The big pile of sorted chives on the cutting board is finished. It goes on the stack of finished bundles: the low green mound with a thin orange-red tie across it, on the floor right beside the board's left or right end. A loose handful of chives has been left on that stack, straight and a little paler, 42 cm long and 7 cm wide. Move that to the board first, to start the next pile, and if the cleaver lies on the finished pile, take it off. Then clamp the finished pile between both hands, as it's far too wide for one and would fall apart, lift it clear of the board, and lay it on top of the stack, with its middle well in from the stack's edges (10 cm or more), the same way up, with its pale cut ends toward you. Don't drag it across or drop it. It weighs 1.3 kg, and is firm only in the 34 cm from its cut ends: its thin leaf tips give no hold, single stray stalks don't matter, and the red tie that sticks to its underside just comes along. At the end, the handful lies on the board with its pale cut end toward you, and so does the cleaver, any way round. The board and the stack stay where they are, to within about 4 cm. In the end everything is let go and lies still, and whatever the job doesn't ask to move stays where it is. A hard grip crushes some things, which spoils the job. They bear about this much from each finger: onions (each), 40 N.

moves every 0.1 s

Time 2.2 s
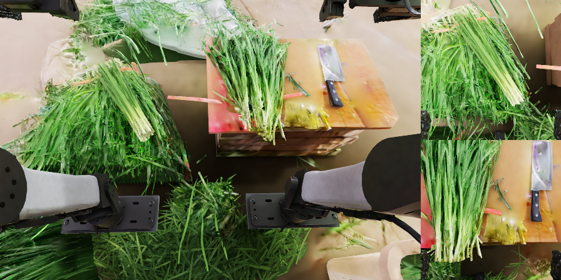C563 R561560346499588547600500501094 L433559340499588547600500502094

R487506503500498500500
R473513505499496500500
R466516507500495500500
R463513508502496501500
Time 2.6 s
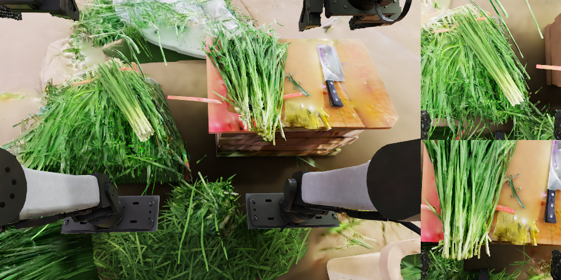C563 R552566347495591542600501509094 L433559341499588547600500502094

R466510509504498501500
R467508509504499501500
R466508510504499501500
R465509510504499501500
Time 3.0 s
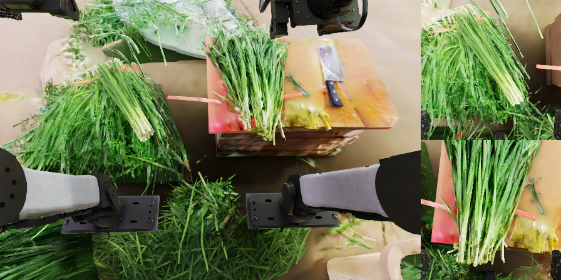C563 R540571348492591541599502516094 L433559341499588547600500502094

R466511511504500501500
R466513512503500501500
R465515514502499501500
R466515514502499501500
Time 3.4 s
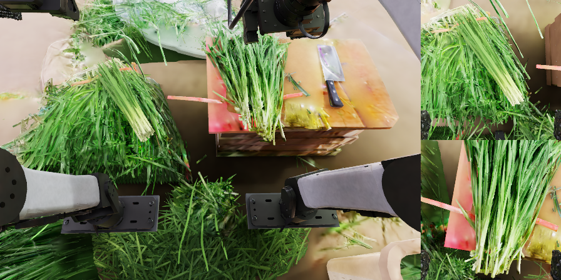C563 R528576350489590541598502522094 L433559341499588547600500502094

R464517514501499501500
R463517514502499501500
R464516514502499501500
R463518513501498501500
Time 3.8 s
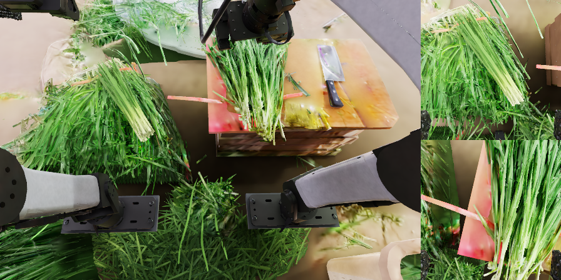C563 R517582352486591540596503527094 L433559341499588547600500502094

R462517513501498501500
R463517513501498501500
R462517513502498501500
R461516513502497501500
